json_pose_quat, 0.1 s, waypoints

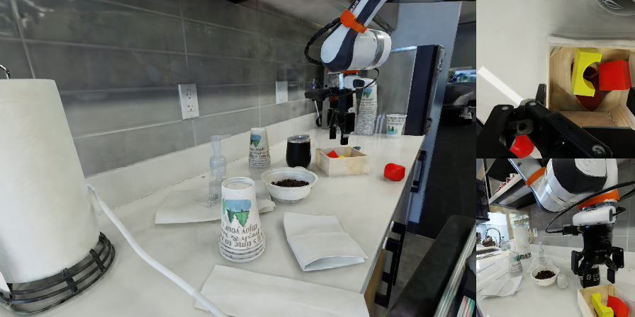R 439 -168 108, -1 0 -100, 80 -59 -1, 83. Camera 44 558 302, 76 -58 -30, -62 -79 -6
{"arm": {"position": [0.439, -0.168, 0.108], "rotation": [0.002, -0.893, -0.450, 0.004], "gripper": 0.083}}

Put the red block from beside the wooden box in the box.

{"arm": {"position": [0.365, -0.203, 0.105], "rotation": [0.001, -0.923, -0.385, 0.003]}}
